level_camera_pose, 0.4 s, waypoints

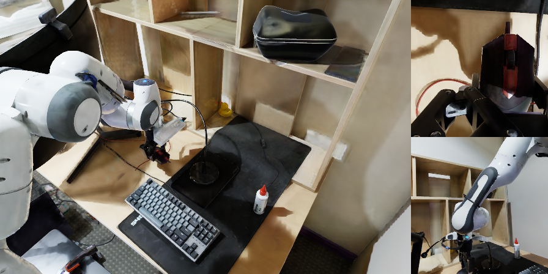R -198 811 776, 1 100 -1, -60 0 -80, 62. Camera 886, 0 68 74, 100 0 0
R451703444501600499440500420062

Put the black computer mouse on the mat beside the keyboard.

R472699412500600500407500464022
